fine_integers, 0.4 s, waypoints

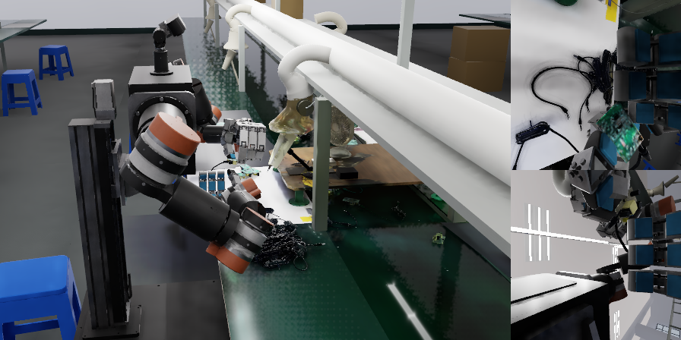R 195 56 162, 9 48 87, 57 -74 35, 35, tips -99 -65 136, -98 -110 135, -74 -129 133, -48 -144 129. L 241 128 176, -16 -25 -96, 52 -85 13, 8, tips -99 71 132, -97 111 133, -52 94 101, -26 108 91. Camera 42 -1768 838, 13 93 -34, 99 -14 0
19508,5577,16238,-3074,-6018,-24851,3475,-9861,-6483,13640,-9846,-11027,13481,-7401,-12872,13267,-4772,-14427,12907,24127,12841,17596,28229,7677,-3244,848,-9872,7063,13248,-9668,11141,13320,-5213,9442,10139,-2643,10751,9101

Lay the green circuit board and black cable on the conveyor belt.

19404,4777,16435,-3053,-6023,-24856,3778,-9856,-6535,13605,-9843,-11022,13478,-7397,-12865,13263,-4769,-14422,12904,24099,12996,17722,28227,7680,-3241,685,-9833,6976,13305,-9637,11092,13292,-5202,9422,10109,-2638,10740,9079
